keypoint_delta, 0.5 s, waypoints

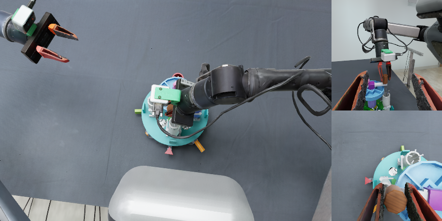R 13 742 207, -48 88 5, 12 1 99, 21. L -212 604 305, 90 -13 -40, -41 -1 -91, 46. Camera 1027, 0 96 26, 100 0 0

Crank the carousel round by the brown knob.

R473502523497499512494498492 L500500500499500496502500504
